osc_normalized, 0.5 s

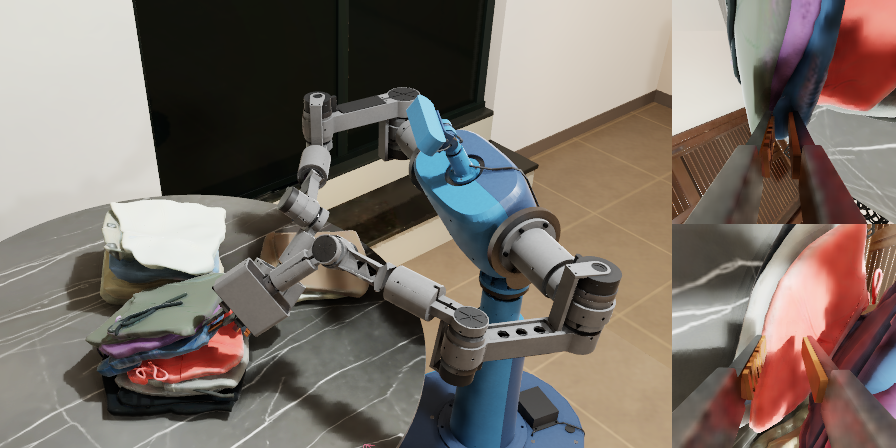R 660 -30 88, 69 19 -69, 70 4 71, 27. L 747 54 197, 77 -24 -59, -48 40 -78, 9. Base. Head -18 59. Camera 977 1274 1275, -31 -76 -56, -92 38 0

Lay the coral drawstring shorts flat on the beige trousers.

[0.041, 0.021, -0.034, 0.000, 0.000, 0.000, 0.22, 0.000, 0.002, -0.001, 0.007, 0.000, 0.000, 1.00, 0.000, 0.000, -0.002, 0.000, 0.000]
